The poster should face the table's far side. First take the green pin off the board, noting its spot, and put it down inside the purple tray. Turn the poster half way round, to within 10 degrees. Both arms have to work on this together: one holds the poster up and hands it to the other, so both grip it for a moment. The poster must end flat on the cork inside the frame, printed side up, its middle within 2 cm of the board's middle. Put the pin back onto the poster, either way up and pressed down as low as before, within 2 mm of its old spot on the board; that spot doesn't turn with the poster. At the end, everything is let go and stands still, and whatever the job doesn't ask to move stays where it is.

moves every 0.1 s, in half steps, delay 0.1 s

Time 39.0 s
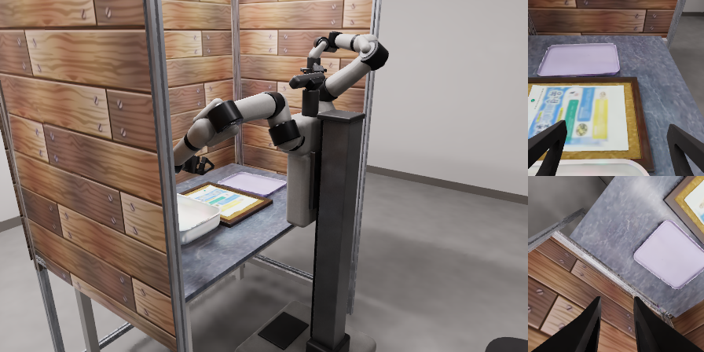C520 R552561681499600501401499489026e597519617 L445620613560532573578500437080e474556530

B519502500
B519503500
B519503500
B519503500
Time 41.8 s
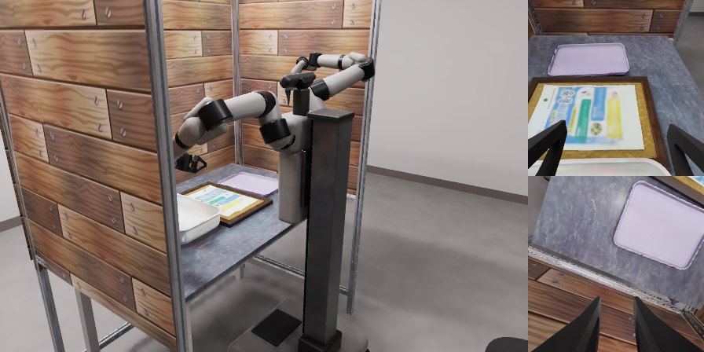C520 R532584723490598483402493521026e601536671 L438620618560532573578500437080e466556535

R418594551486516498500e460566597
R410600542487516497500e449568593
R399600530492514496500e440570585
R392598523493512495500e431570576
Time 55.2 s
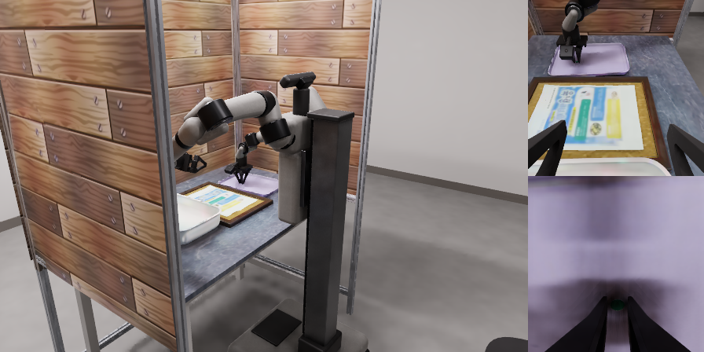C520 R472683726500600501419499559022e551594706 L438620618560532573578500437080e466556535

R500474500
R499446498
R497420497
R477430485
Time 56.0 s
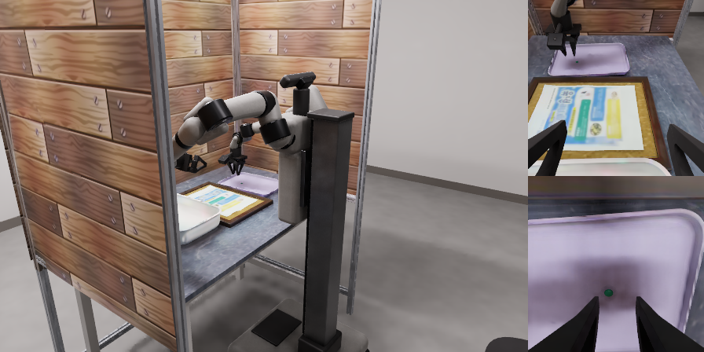C520 R464669720499600500419500559029e547589706 L438620618560532573577500437080e466556535

R443498451
R442500447
R443498451
R444498453
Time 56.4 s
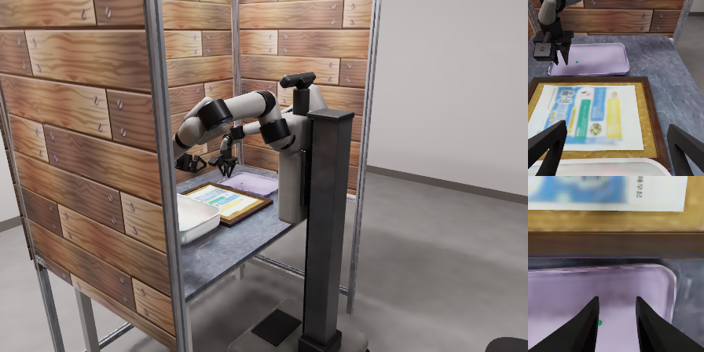C520 R453669711499600500419500559029e537591703 L438620618560532573577500437080e466556535

R444498450
R443498448
R441496450
R441496450
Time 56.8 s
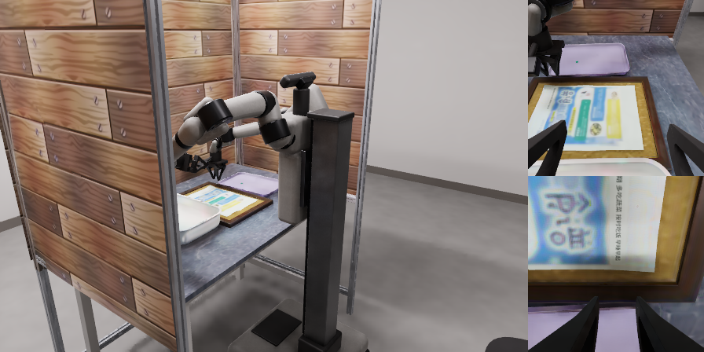C520 R441669702500600500419500559029e526594698 L438620618560532573577500437080e466556535

R440494451
R440494451
R441494452500502500500
R448498455
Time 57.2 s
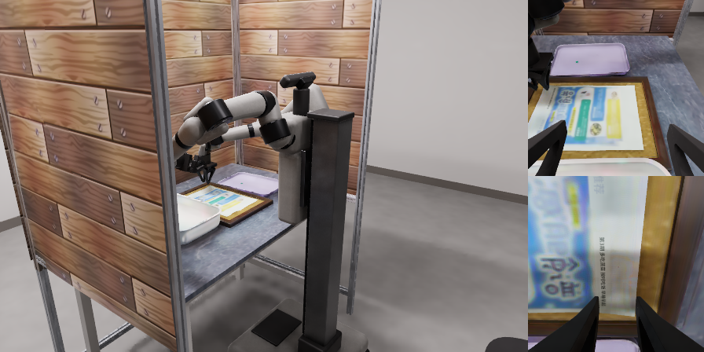C520 R430670693500600500419500559029e515595690 L438620618560532573577500437080e466556535

R456500461
R466500468
R480500478
R490508488
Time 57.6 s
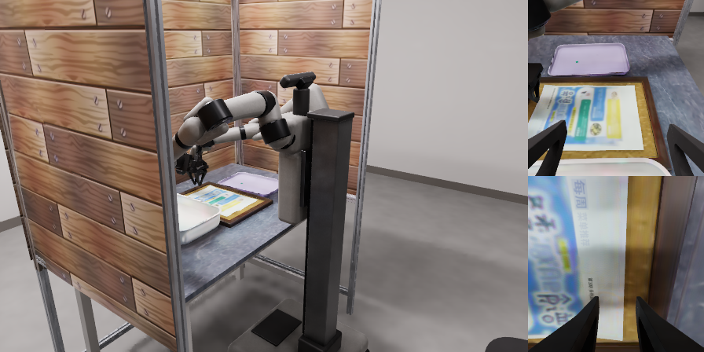C520 R421670687500600501419500559029e506596682 L438620618560532573577500437080e466556535

R496516495
R497518497
R495514497
R495508497
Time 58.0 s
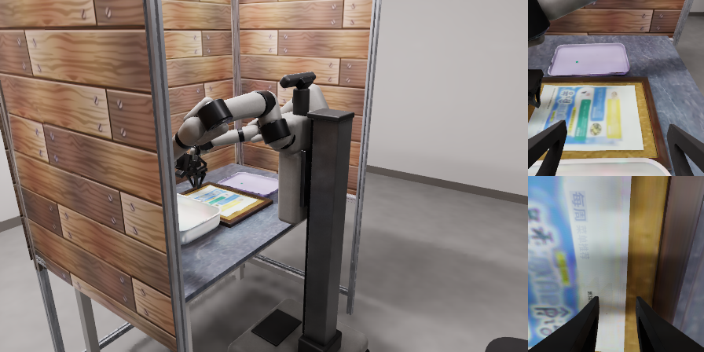C520 R421673686501600500420501560029e505597679 L438620618560532573577500437080e466556535

R495506497
R497508500
R497508500
R496508498
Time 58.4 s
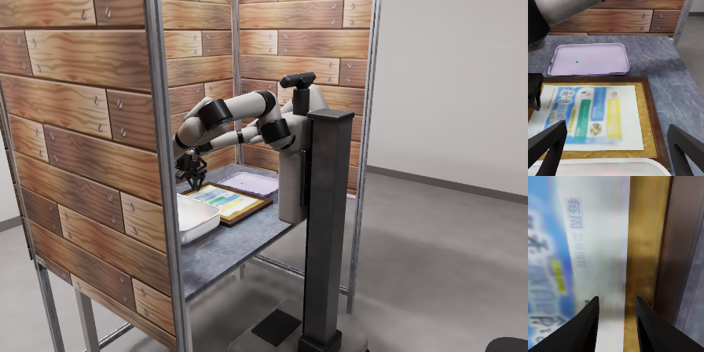C520 R420676686501600500420501559029e504598678 L438620618560532573577500437080e466556535

hold
hold
R497494500
R498496501
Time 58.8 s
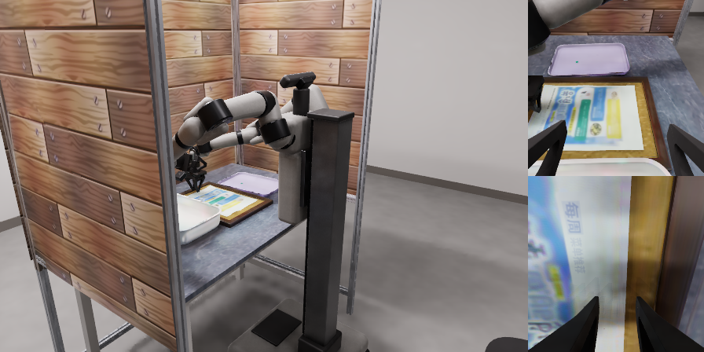C520 R420677685501600500420500559029e503598677 L438620618560532573577500437080e466556535

R498496501
R498496501
R500496500
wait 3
R500502500
R500506500
R502508499
R502512499
R500512500
R502508499
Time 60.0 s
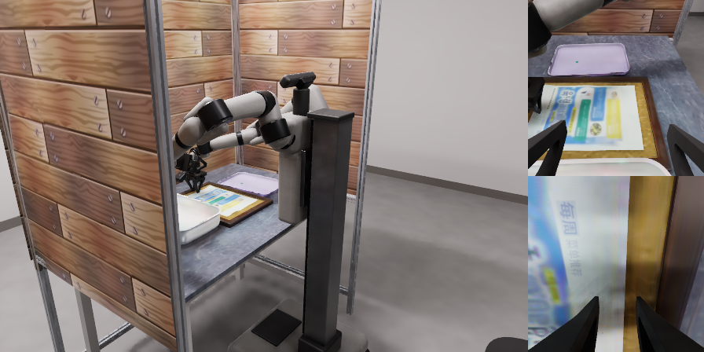C520 R420678686500600500420500559029e503599677 L438620618560532573577500437080e466556535

R500506497
R499504498
R500504497
R502504499
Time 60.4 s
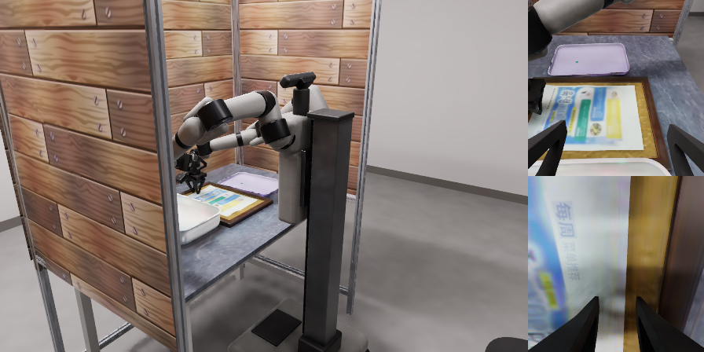C520 R420680686500600500420500559029e503599676 L438620618560532573577500437080e466556535

R502506499
R500500500
hold
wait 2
R500500500500500500471
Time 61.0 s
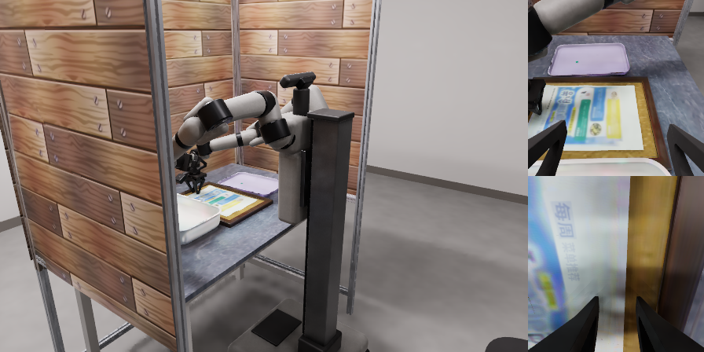C520 R420680686500600500420500559029e503600676 L438620618560532573577500437080e466556535

R500500500500500500471
R503502500500500500485
R503502500500502500493
R502500499500500500493
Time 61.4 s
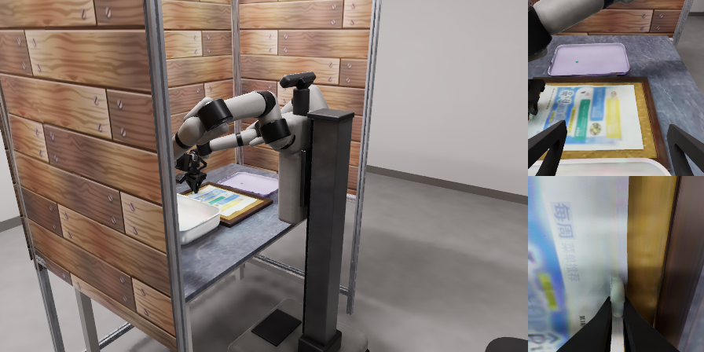C520 R419680686500600501419500559008e503600676 L438620618560532573577500437080e466556535

R502500499500500500493
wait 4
R503480497 L499504506
R506462495 L499510508
R515440490 L499516511
R518424488 L500516510498498501500
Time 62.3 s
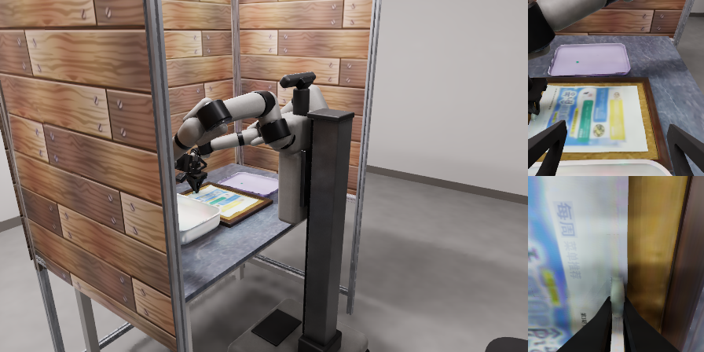C520 R422675683500600500420500560008e505599679 L438621619560532573578500437080e465557536

R512448496 L501510507
R517452496 L499508506
R527442486 L501512507
R522440482 L502512506
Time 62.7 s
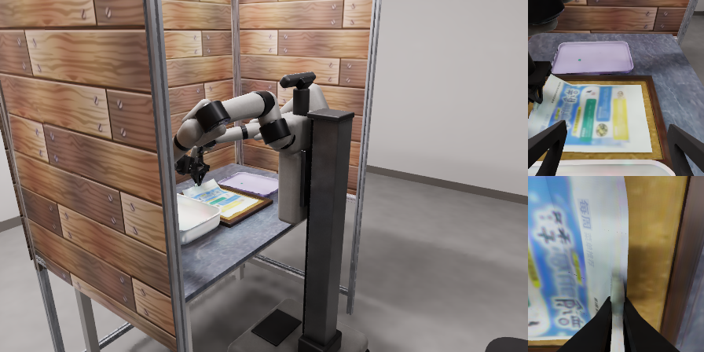C520 R427666680501600500420501560008e510594685 L438623621559533574578500438080e464558536

R519436485 L501510507
R529436482 L499510508501498502500
R526442487 L501510507
R523440487e514446514 L501512504
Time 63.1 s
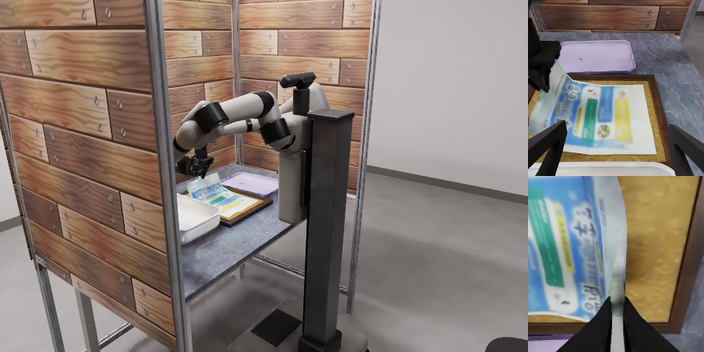C520 R430656676500600500420500559008e513589689 L438625622558532575579501438080e463559537

R531438481502498499493e516440513 L499514506
R523438484 L499512506
R523436484 L501510507500498500500
R532438479 L501512507
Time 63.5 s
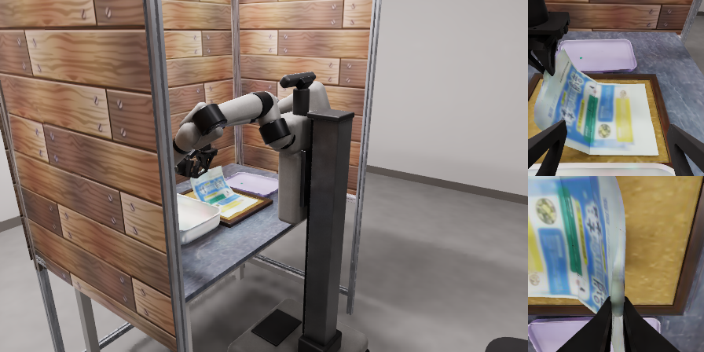C520 R437644672500600500419500559008e516579692 L437627624558532575579500439080e462560538

R529448482 L502512506
R528444480 L502512506
R535442477e517440502 L501512507
R529446479e516440497 L499510506
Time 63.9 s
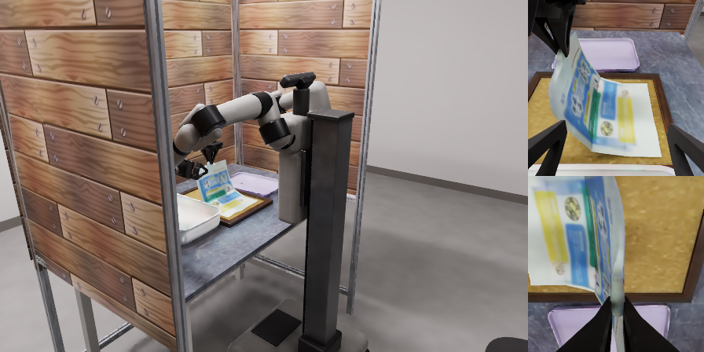C520 R443636667501600499419501559008e519574693 L438629625557532575580500439080e461561539

R525442483 L501512507500498500500
R534440478 L501512507
R531446478 L501510507
R525440480 L499512506
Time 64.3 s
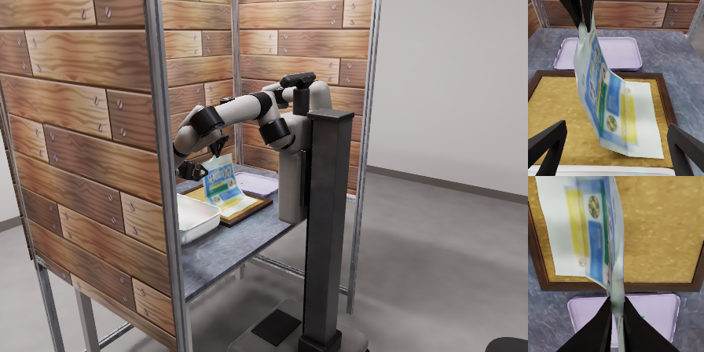C520 R450627663501600500419501558008e523564693 L438631627557532576580500440080e459563539

R528434480 L499514506
R521440481e518444488 L501510507
R513436487e519438482 L501510507498498501500
R505428493 L499514508
